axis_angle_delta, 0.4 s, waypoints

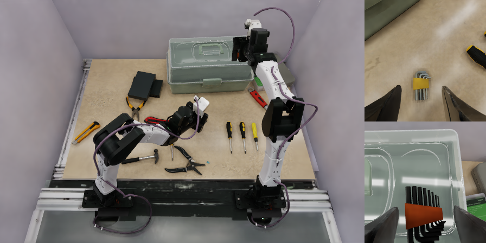R 606 -267 228, 87 5 -50, 5 -100 0, 72. L 352 -77 84, 68 -63 -37, -68 -74 0, 56. Camera -159 14 975, 48 -1 -88, 0 -100 1

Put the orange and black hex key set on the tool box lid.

right position: -4.4 -0.3 2.2; rotation: -0.09 -0.75 0.65 0.3; gripper: 7.3
left position: 1.5 -1.2 -3.5; rotation: 0.24 0.78 0.58 0.9; gripper: 5.5
